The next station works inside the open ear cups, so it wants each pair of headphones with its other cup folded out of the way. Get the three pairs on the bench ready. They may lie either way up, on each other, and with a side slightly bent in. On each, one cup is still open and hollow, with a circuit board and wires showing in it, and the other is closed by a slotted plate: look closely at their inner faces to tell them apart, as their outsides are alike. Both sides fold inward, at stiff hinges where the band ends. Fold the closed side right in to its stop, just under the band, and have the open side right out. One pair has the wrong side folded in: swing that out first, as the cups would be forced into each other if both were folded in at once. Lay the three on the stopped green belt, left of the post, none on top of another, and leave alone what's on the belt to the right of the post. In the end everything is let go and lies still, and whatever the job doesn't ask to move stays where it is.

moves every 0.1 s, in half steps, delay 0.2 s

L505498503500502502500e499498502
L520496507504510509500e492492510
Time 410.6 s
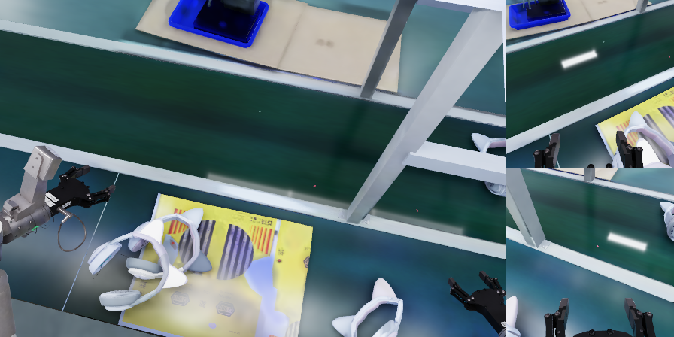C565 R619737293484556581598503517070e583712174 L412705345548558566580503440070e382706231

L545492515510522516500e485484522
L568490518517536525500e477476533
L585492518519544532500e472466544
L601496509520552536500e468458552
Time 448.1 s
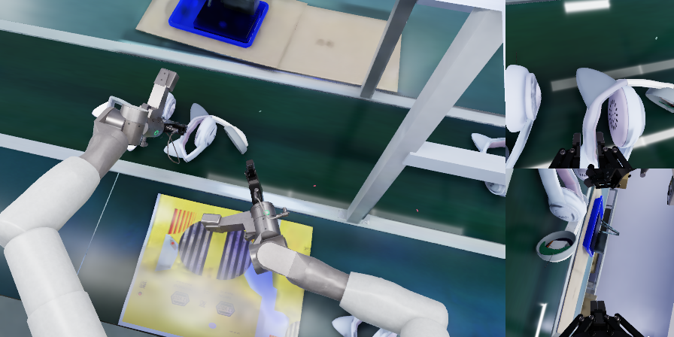C565 R493731367484525596483404522000e574704267 L446752405530584546590490458009e401665305

hold
hold
hold
R495502495498498499500e499494504
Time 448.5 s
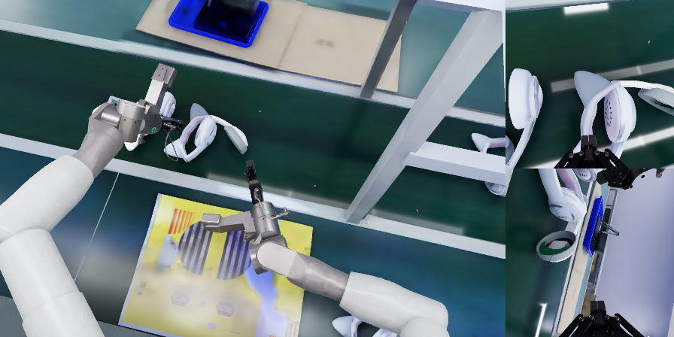C565 R493731367484525596483404522000e575704267 L446747405531583546590490457000e399662303

R479510481491494496500e502482514
R461520460480488493500e503464526
R448532435470480487500e503446536
R452546409462476479500e505430542
R477566384452476467500e505414544
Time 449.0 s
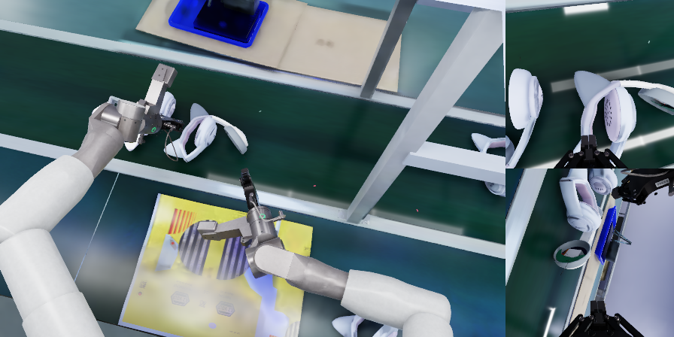C565 R489736361480537591478408533000e575699270 L446747405531583546590490457000e399662303

R514580360448478458500e503402543
R565584343445482448500e503392536
R620580331442488436500e503386528
R668558333443494432500e501382520
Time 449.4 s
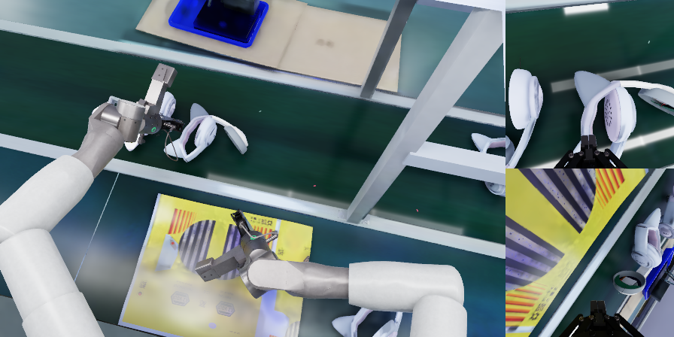C565 R488753334482573566451435559000e576682278 L446747405531583546590490457000e399662303

R700528339447502429500e501384510
R714494350451508430500e499394502
R699466367459514436500e497406497
R668452391468514446500e494422493
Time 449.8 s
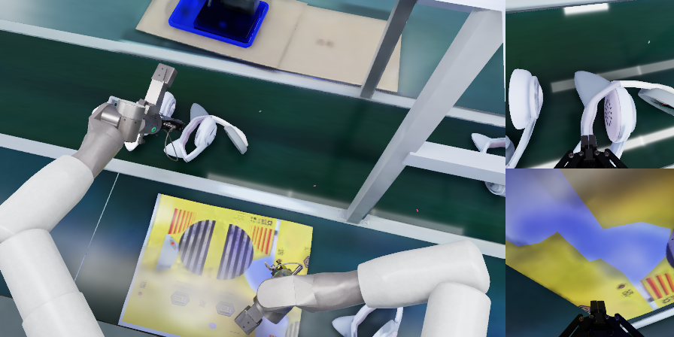C565 R524764297524593528434495575000e576661281 L446747405531583546590490457000e399662303

R626452418477512458500e494440493
R575466454487508474500e497464495
R529484484496502491500e499484496
R506496499
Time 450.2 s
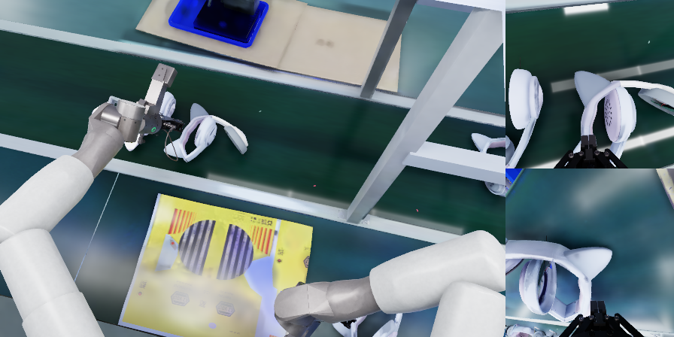C565 R554756276556583503446534577000e576647280 L446747405531583546590490457000e399662303

hold
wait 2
R507518502504500499540
R517538502506498499540
R514530497502498500537
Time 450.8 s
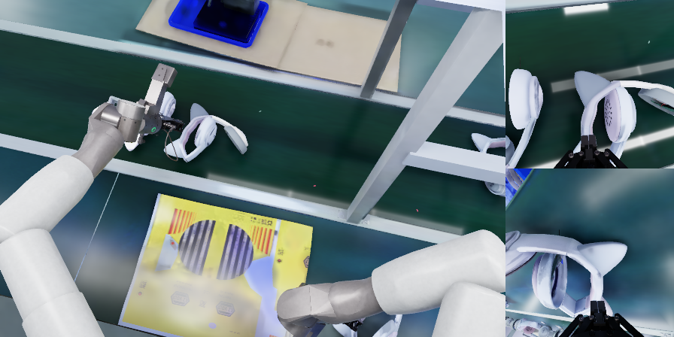C565 R557755275558581503447535577005e576646280 L446747405531583546590490457000e399662303

R505510495500500500517e490498502
R498502500500500500506e490492502
R501498504
hold
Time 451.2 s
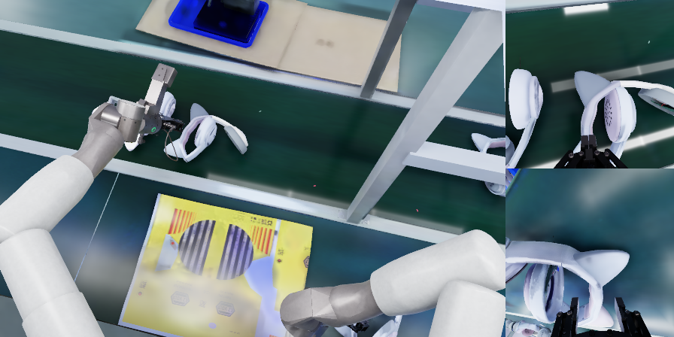C565 R559760275558581504447534578046e575648281 L446747405531583546590490457000e399662303

hold
hold
R515524502
R532548504
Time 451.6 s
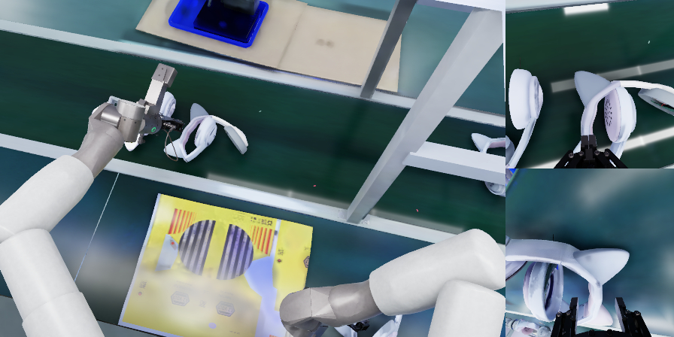C565 R559760275559581505447534577047e575648281 L446747405531583546590490457000e399662303

R528536497
R511512493498500500460
R500502498500500500460
R500500498500500500467
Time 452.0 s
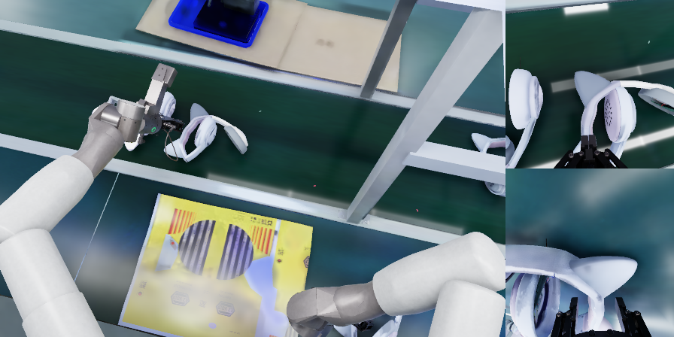C565 R563765276559581505447534578040e576651281 L446747405531583546590490457000e399662303

R500500500500500500486
R500502500500500500487
R500502500500500500487
R500472500
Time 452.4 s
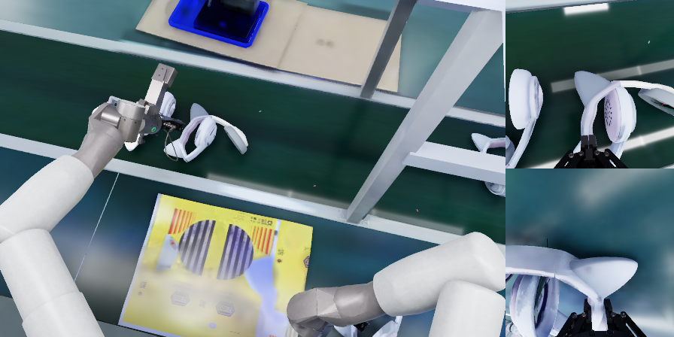C565 R563765276559581505447534578015e577651281 L446747405531583546590490457000e399662303

R500444500
R499426502
R499426504e496418478
R499454504e492442485
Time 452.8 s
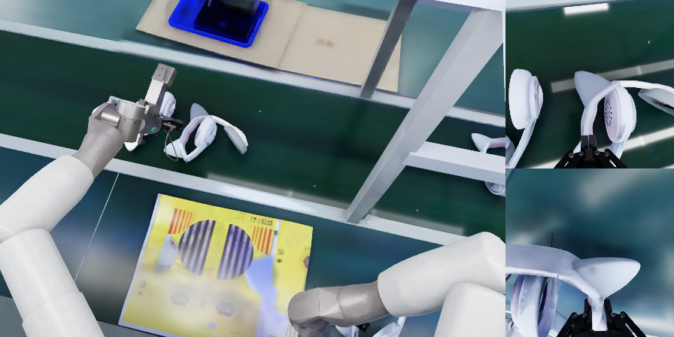C565 R563759275559581504447534577014e577646279 L446747405531583546590490457000e399662303

R502480510
R500496502
hold
hold
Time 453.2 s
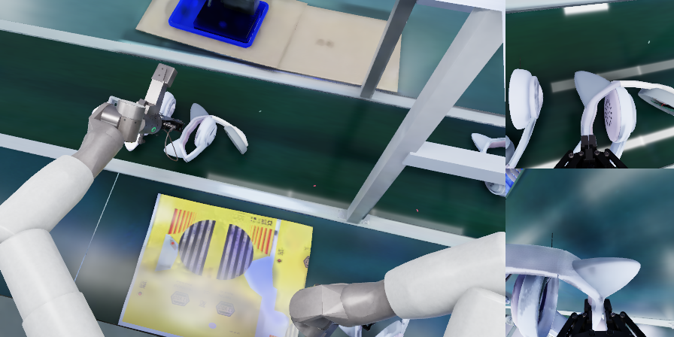C565 R563751276558581505447534578014e577637277 L446747405531583546590490457000e399662303

L510498499499502496500e500502500
L537496501503506489500e502508500
L573490502509514477500e502518500
L610482493514522465500e502526500
L632470485518528456500e500534498
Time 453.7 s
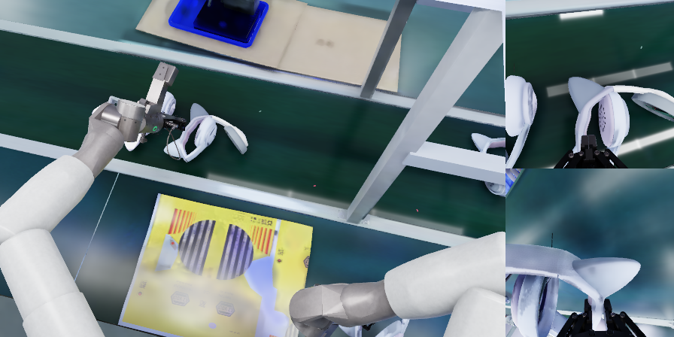C565 R563751276558581505447534578014e577637277 L451746406537580547588486454000e399663303

L643454470521536451500e501540496
L643438453524542448500e500546494
L637422432527546446500e500548492
L620412412529548445500e499550490
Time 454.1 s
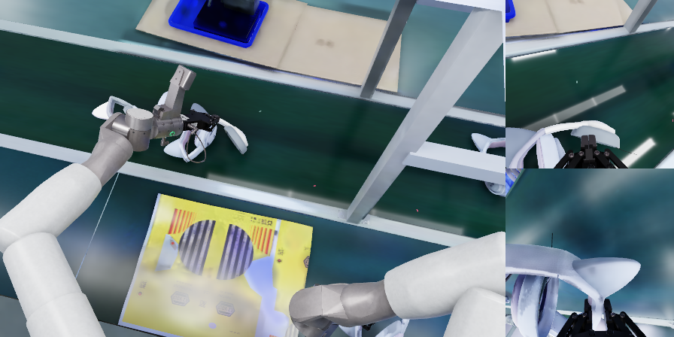C565 R563751276558581505447534578014e577637277 L478736402570556544567470432000e399670303

L595410395534548448500e498550486
L569414381537548451500e498550484
L542426372539548457500e497548482
L519440373538544463500e497544482
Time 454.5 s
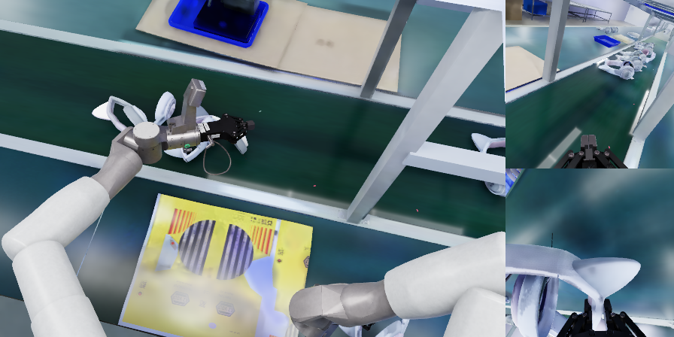C565 R563751276558581505447534578014e577637277 L501717383596515522526472407000e399679301

L504456379535540468500e497540482
L493472390533534475500e497534482
L487488410529526482500e496528484
L487496433521518486500e497520486
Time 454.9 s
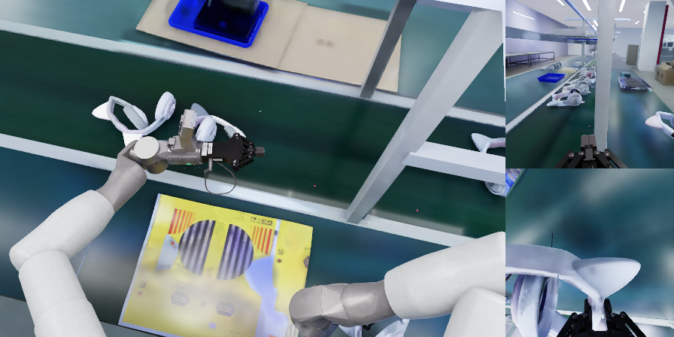C565 R563751276558581505447534578014e577637277 L505705357599488490490498401000e398687297

L491498463513510493500e498512492
L495500487505504497500e499506496
hold
hold
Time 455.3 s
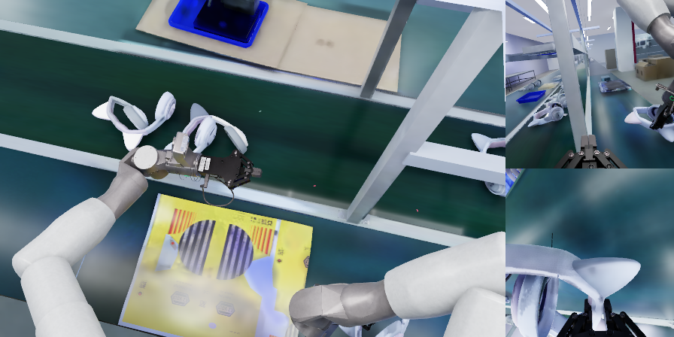C565 R563751276558581505447534578014e577637277 L503704345596483477479513403000e398691295

hold
hold
R491504506499498504490e506500499
R465512525503496518490e519504493
R429518553506494533490e534508487
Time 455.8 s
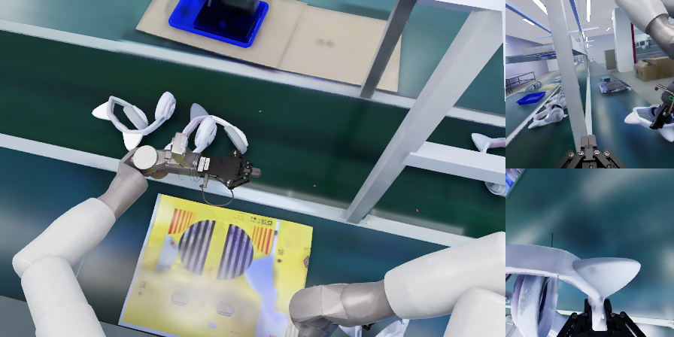C565 R563751276558581505446534577014e578637277 L502704345596483477479513403000e398691295

R396516576509492549490e549514481
R371502599512490563490e560520474
R358474621518492572490e568524466
R356440640526494576490e571528461
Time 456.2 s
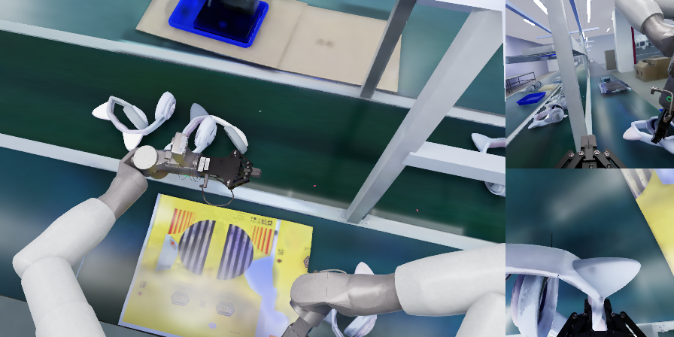C565 R546754287533594512434514574014e584639274 L502704345596482477479513403000e398691295

R367404652530494579490e571530455
R393368653534496578490e568530450
R426340647537498573490e565528446
R459326632538500567490e556528444
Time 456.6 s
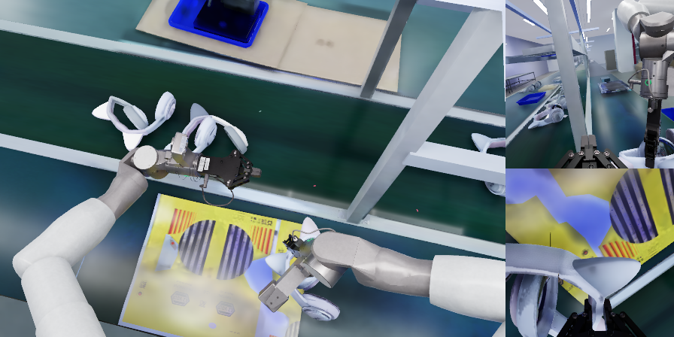C565 R516739315479593530435464566013e598644266 L502704345596482477479513403000e398691295

R491328610538502558490e549524448
R512346586533502547490e540520453
R521380559523502535490e528516464
R520426536516502521490e517510477
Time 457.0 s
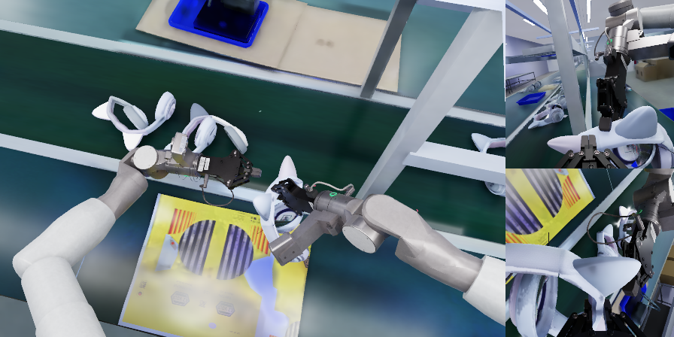C565 R508705339441564550459424550013e608648256 L502704345596482477479513403000e398691295

R512472515506502509490e508504490
R505496505
hold
hold
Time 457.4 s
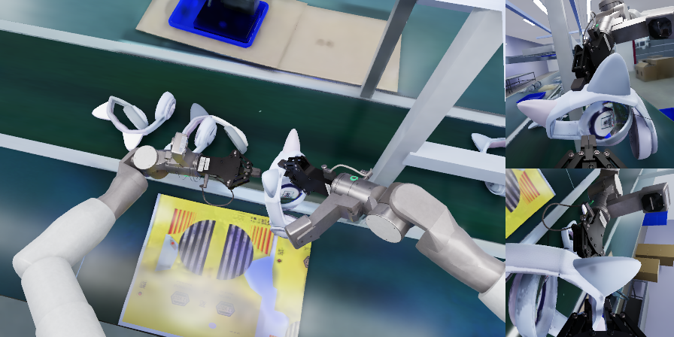C565 R510692345434551555470415543013e611650252 L502704345596482477479513403000e398691295

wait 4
R471502507
R442504517
R424504517
R446476522
R470448526496500501490
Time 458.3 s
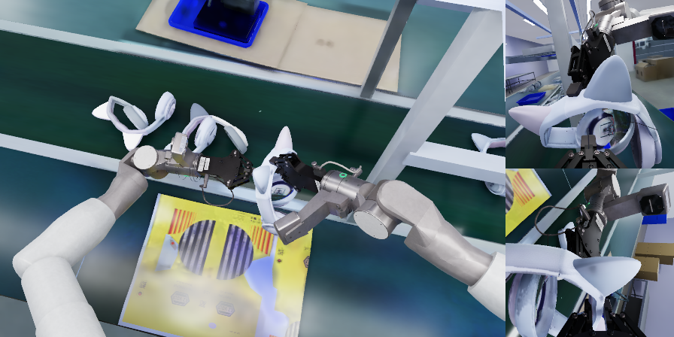C565 R504693347434551556471415543013e608650257 L502704345596482477479513403000e398691295

R480434526497502503490
R478436520499502502490
R478446510498502500490
R477448506499502502490
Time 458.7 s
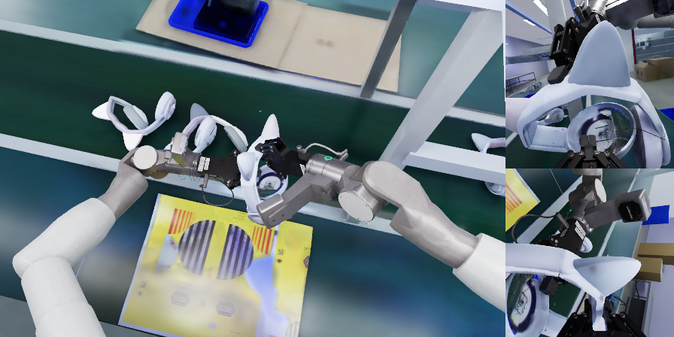C565 R498685352434552554472416546013e602647262 L502704346596482477479513403000e398691295

R475450500499502502490
R476452496498502500490
R475454490498502500490
R474454486497502503490
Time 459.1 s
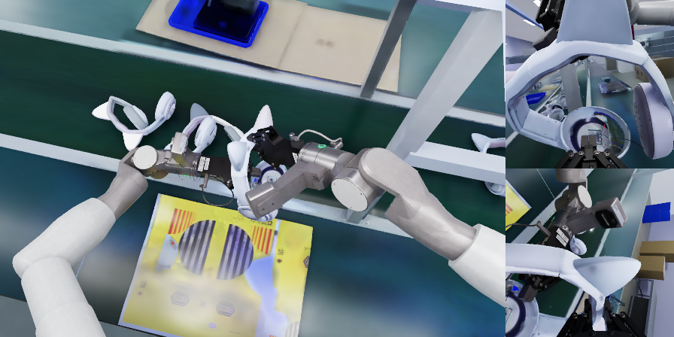C565 R494676352435553554474417549013e599643264 L502704346596482477479513403000e398691295

R472458480
R471460474498502500490
R481476482
R489486490
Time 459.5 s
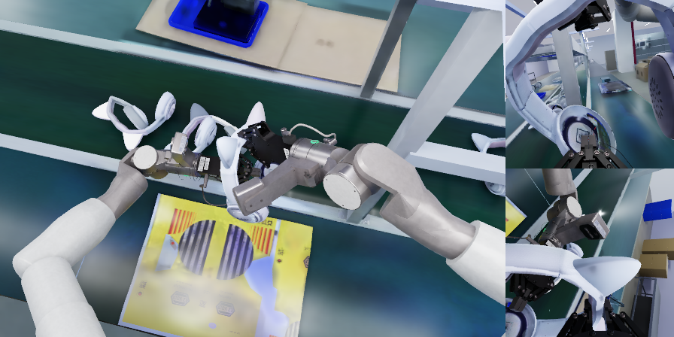C565 R489669350435554554476418553013e597639265 L502704346596482477479513403000e398691295

R515458500
R534424504
R548398510
R548398510
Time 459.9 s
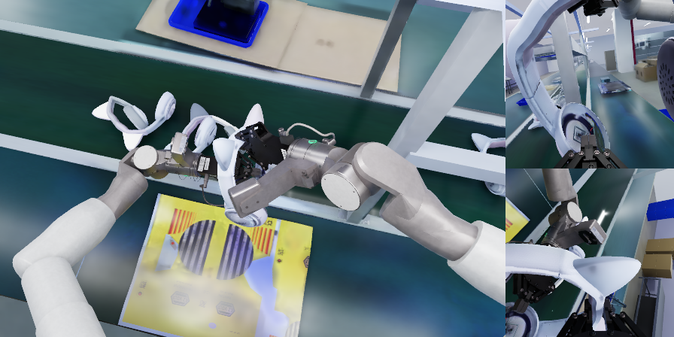C565 R490665348436556553475420554013e597637264 L502703345595482476479513403000e398691295

R529440507
R510476506
hold
hold
